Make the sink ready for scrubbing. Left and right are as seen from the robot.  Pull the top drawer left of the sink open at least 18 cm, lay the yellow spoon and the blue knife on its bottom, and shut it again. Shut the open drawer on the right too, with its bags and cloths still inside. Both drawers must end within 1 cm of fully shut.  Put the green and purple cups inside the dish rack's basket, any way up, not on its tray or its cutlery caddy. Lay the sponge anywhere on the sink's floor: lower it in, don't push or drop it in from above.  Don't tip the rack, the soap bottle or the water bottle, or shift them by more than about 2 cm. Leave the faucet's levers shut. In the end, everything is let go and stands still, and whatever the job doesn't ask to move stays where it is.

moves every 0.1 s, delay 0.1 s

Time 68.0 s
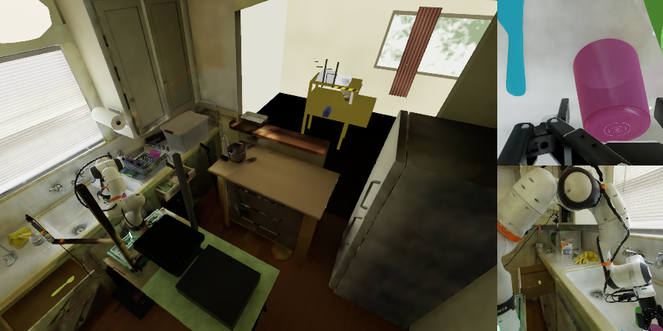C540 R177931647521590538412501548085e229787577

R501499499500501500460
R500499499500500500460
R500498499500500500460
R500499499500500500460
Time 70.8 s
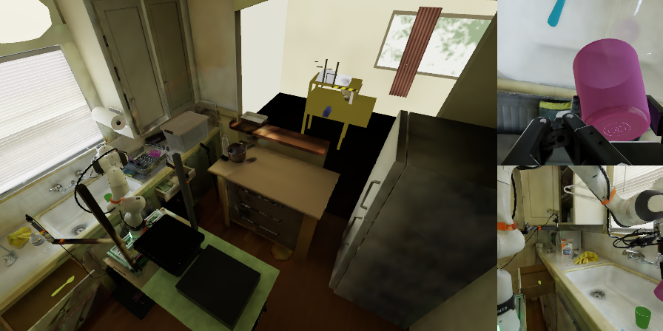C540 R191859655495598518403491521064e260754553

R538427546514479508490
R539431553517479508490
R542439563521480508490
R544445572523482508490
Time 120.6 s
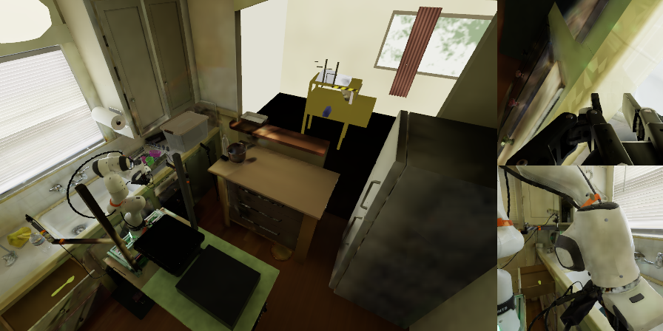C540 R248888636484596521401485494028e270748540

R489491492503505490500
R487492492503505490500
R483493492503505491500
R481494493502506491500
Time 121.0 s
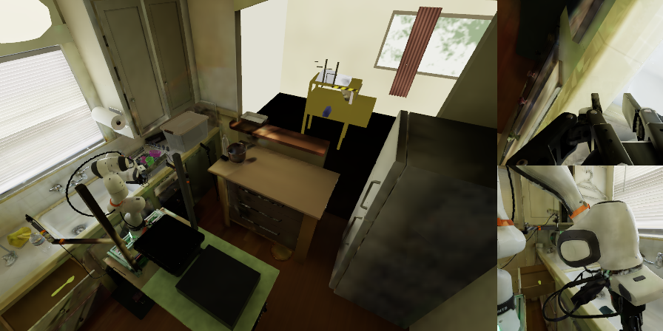C540 R242887635494597522400494499028e269748539

R477496493501507490500
R475498494501508489500
R470503495502509489500
R466509496502510489500
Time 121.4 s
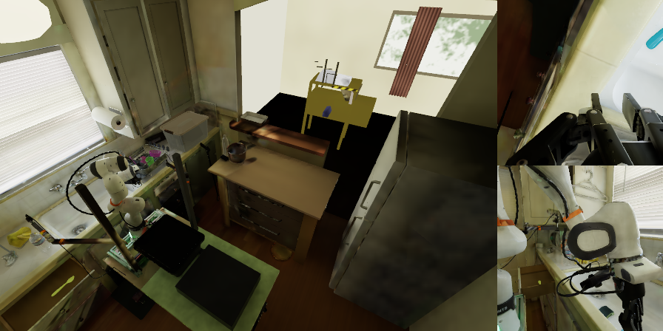C540 R234886634506597523400504507028e267749540

R462517495503512490500
R458523495503514491500
R454531494504516493500
R451537493505517494500
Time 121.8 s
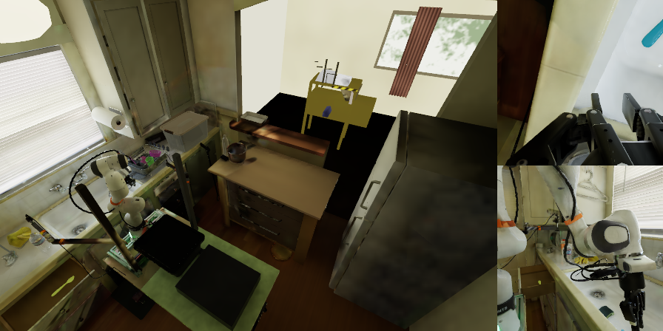C540 R223890632518595524403513522028e263751548

R450545492506518496500
R450551491507519498500
R451558490508521501500
R454563490509522502500
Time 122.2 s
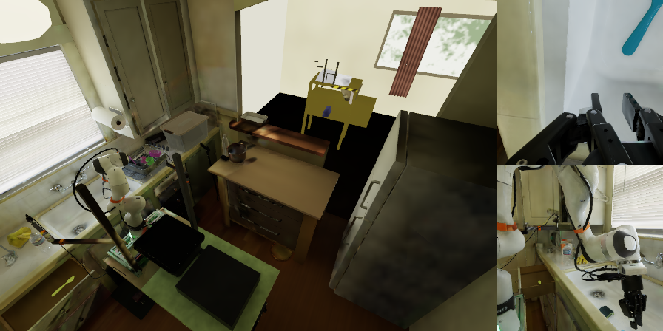C540 R208902630526593525411513543028e256759561

R460563491509520504500
R465560491509519504500
R474548494508514504500
R481536496506510503500
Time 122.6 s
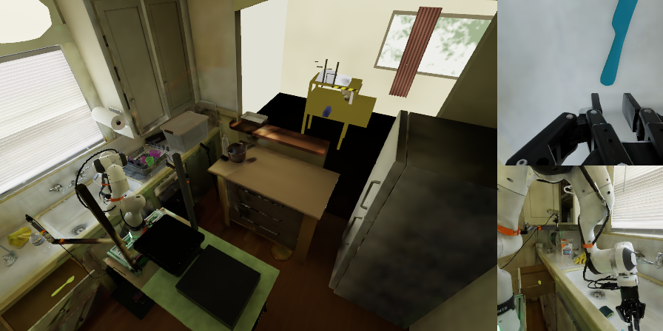C540 R197920627527593526422505563028e246769571

R487523498505506503500
R490515499504503502500
R494508498504500502500
R495505497503499501500
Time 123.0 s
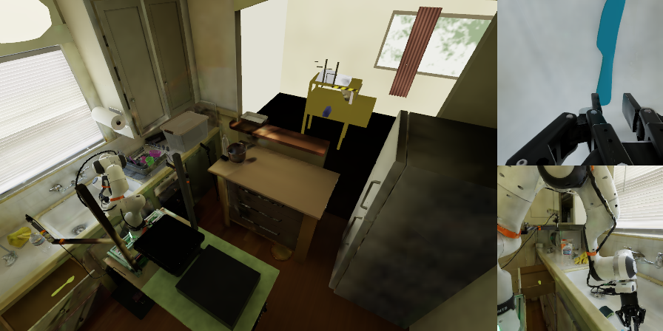C540 R194926627528592526428502569028e242774575

R497503496502498501500
R497502496501497500500
R498502496501497500500
R498502495501497500500
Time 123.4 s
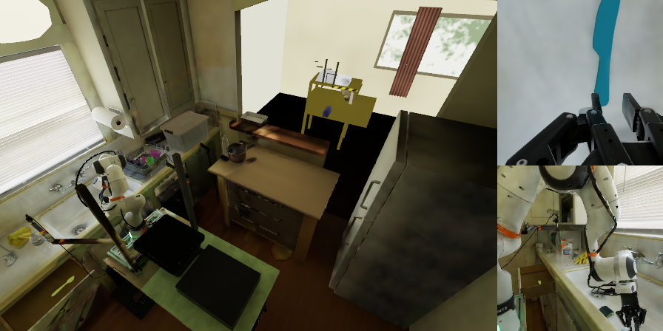C540 R194926627528592527428501569028e241775575

R499502495501497500500
R499502496
R500501496
R501500497
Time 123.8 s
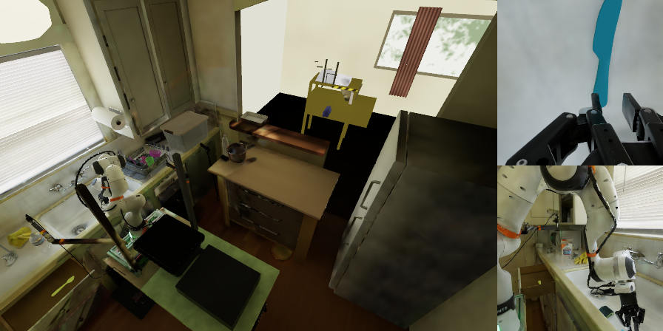C540 R193926626528592529426501568028e240775574

R501500498
hold
R501498500
R501498500
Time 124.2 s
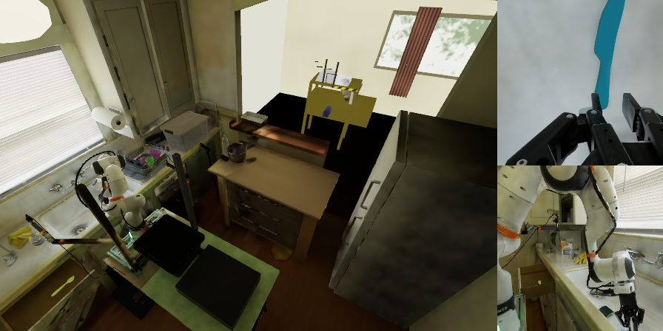C540 R193927626527592529426501568028e240775574

R501498500
R501497500
R501497500
R501497500
R501498500
R501498500
hold
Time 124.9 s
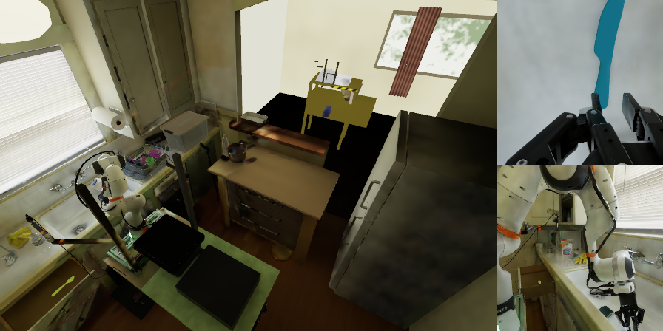C540 R193926626527592529426500568028e240775574

hold
hold
hold
hold
R503514505500499500516
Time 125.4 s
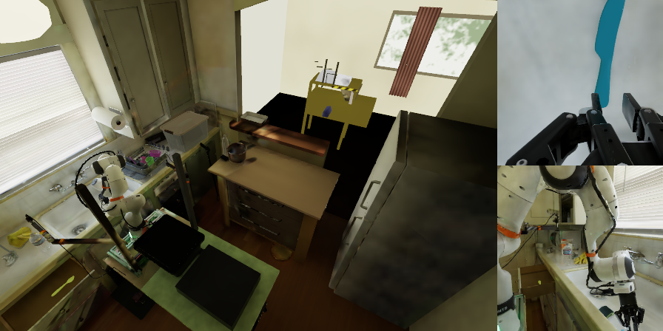C540 R193926626527592529426500568028e240775574

R506526510500499501516
R509537514500499501514
R509545515
R505542513
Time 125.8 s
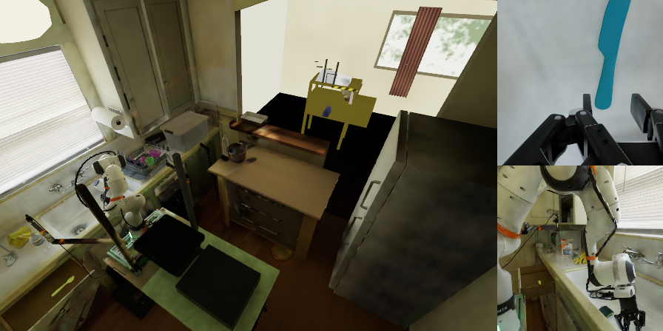C540 R197932628526592529426500567045e240777576

R500536513
R496527511
R494521510
R493515508
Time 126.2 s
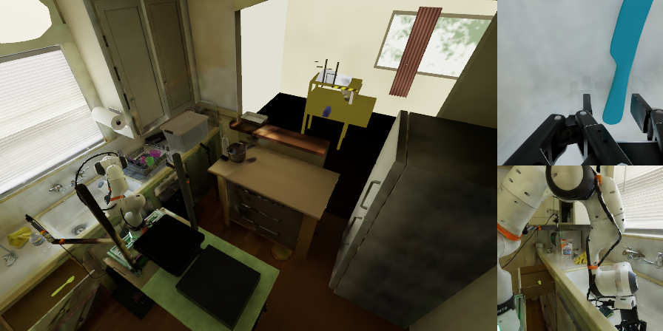C540 R199939630526592528426500567045e239782580

R493512507
R494510506
R494509506
R494509505
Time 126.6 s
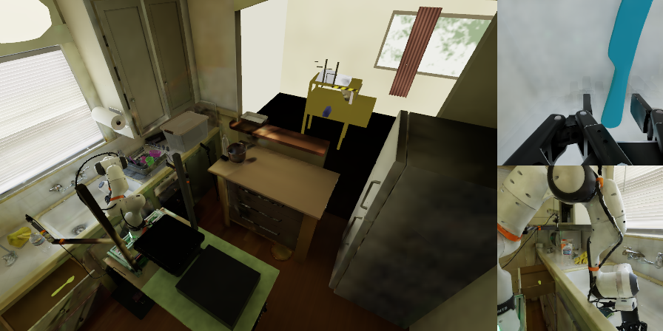C540 R199940630526592528426500567045e238783581

R494509505
R495508504
R496507503
R498504502
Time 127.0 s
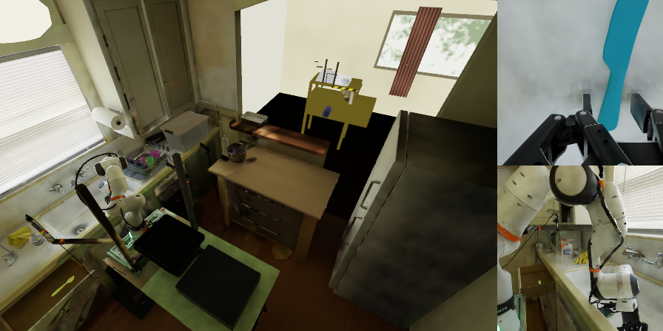C540 R198941631526592529426500567045e237785581

hold
hold
hold
R502500499
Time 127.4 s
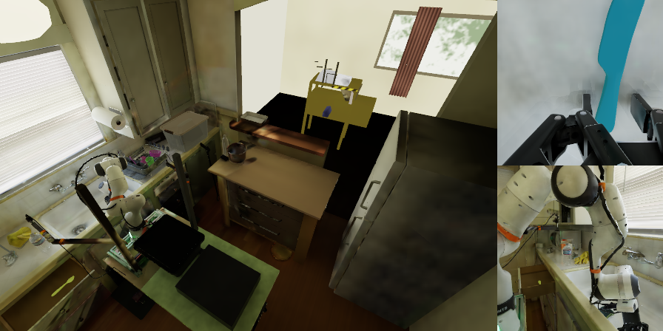C540 R197942632526592529425499567045e237785581

R502500499
R502500499
R502500499
R502500499
R502500499
hold
R502500499499500499460
R502500499499500499460
R502500499499500499460
R502499498499500499469
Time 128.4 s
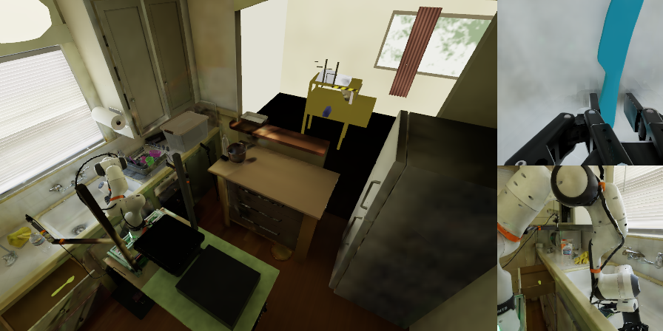C540 R197941632526592530425499567021e237785581

R502499498499500500479
R502496497499500500484
R502496497499500500484
R502496497499500500484
R502496497
R502496497
R502496497
R502496497
R501496497
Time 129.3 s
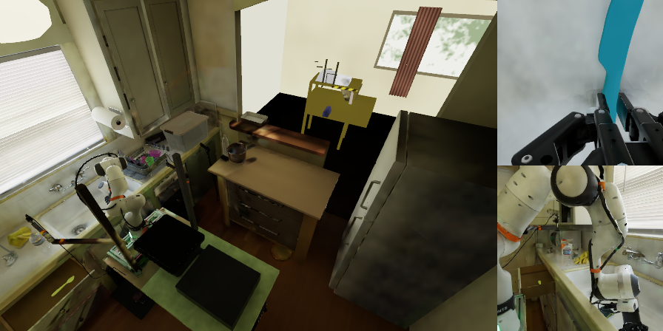C540 R198941632526592530426500567017e237785581

R500496497
R498496498
R496496499
R496497500
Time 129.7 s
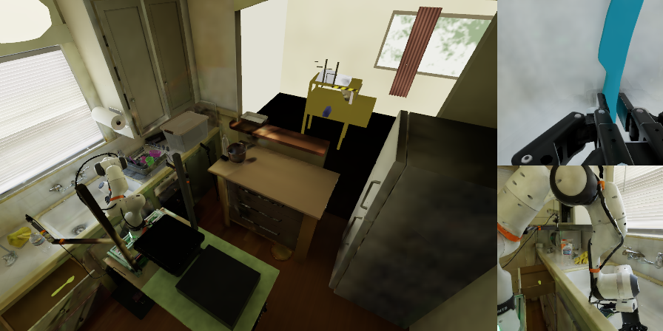C540 R198941631526592529426500567017e237784581

R498498500
hold
hold
hold
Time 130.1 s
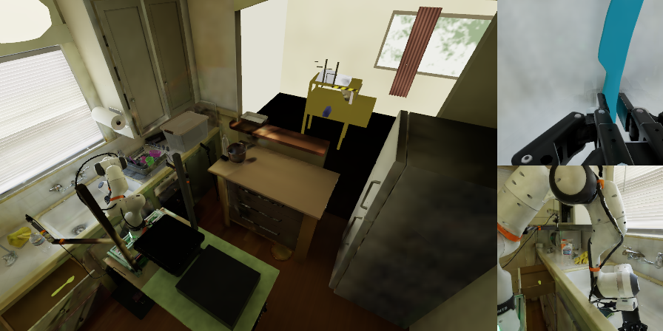C540 R198940631526592529425500567017e237784580

R500487500
R499473500
R496457493496495504490
R495445486492490507490
